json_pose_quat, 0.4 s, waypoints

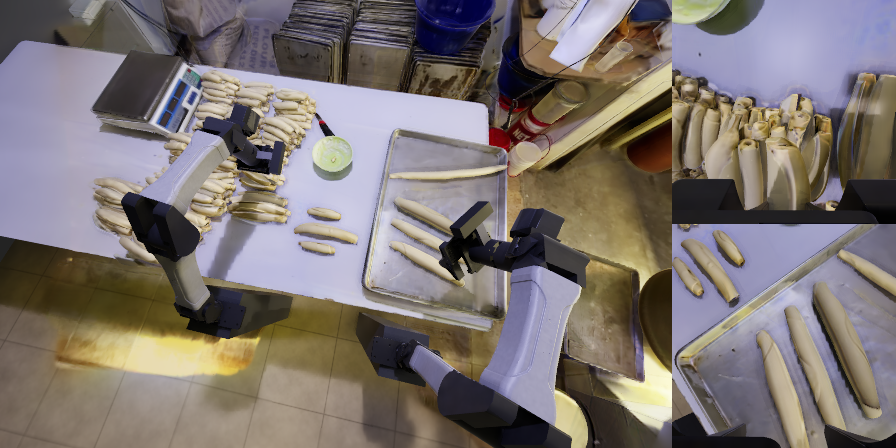R 283 -345 192, 31 42 -85, 78 -63 -2, 74. L 479 295 117, 26 -4 -96, -97 -2 -26, 27. Camera 113 -75 794, 30 7 -95, 21 -98 -1
{"right": {"position": [0.283, -0.345, 0.192], "rotation": [0.127, -0.869, -0.414, -0.240], "gripper": 0.074}, "left": {"position": [0.479, 0.295, 0.117], "rotation": [0.079, -0.708, 0.694, -0.107], "gripper": 0.027}}

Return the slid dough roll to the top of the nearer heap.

{"right": {"position": [0.283, -0.345, 0.193], "rotation": [0.127, -0.868, -0.417, -0.239]}, "left": {"position": [0.481, 0.306, 0.108], "rotation": [0.009, -0.703, 0.703, -0.104], "gripper": 0.025}}
